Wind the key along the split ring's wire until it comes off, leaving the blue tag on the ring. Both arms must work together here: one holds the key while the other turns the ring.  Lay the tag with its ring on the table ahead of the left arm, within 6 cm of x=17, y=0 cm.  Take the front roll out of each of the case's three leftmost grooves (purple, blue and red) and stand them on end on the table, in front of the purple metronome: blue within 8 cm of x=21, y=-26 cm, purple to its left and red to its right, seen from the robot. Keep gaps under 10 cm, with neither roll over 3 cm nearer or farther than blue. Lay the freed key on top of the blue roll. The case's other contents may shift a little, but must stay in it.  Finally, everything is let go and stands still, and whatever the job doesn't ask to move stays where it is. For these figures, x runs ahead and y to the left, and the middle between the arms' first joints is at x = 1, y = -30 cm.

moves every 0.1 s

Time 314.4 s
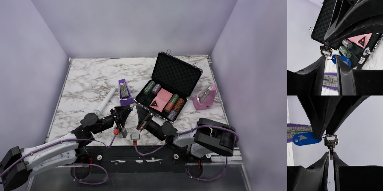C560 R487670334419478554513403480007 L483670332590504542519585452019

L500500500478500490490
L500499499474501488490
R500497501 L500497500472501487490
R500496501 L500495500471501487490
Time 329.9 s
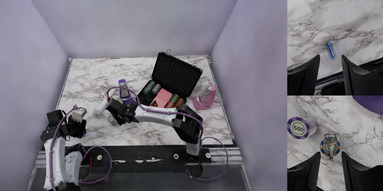C560 R465707334465583543576498565039 L408712318520584550593500464040

R518471500497508501500 L505534493502504498500
R530471505494515501500 L506529499503504498500
R543481509491522500500 L510521502503505498500
R550492512488525499500 L513514503503504499500
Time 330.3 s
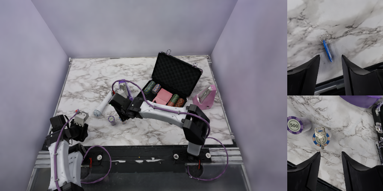C560 R473698336469584545583501555039 L409719316520584550593500463040

R551500510486527499500 L515509502503503498500
R550505507485526499500 L514507501
R550508504484526499500 L511509498
R551510502484526498500 L510510497498497499500
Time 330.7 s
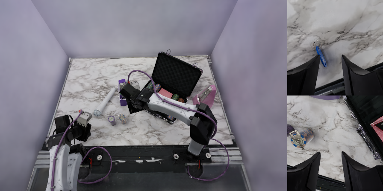C560 R486695343479588543595507532039 L414718317523582552591500459040

R552513500483526498500 L511508497
R552513500483526497500 L511505498498497500500
R550513499483525498500 L508490502498496500500
R547512498484524498500 L505476506499496500500
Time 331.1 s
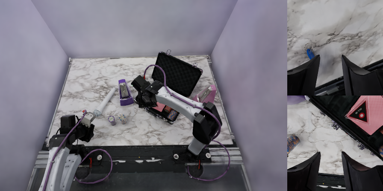C560 R501696348490593536600508505039 L418717316525583550590499457040

R536511494486518499500 L500472509500495500500
R537511494486518499500 L499466509500495500500
R540511495485520499500 L501468506498497500500
R546512498483523499500 L502471503497498500500
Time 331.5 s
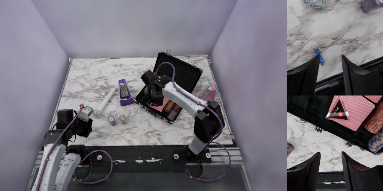C560 R512696351496596528599508485039 L418705320523582553592500460040

R549513500482525499500 L502475503
R534512496485518499500 L500489499
R530514496485516500500 L500496496497499500500
R528517498484516500500 L500498496
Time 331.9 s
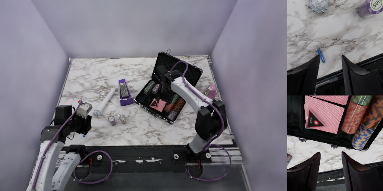C560 R525697354501598519593506465039 L419700321523582552592500461040

R523517498486514500500 L500498498
R524519501486514500500 L500498499
R518518498487511501500
R515518498487510502500
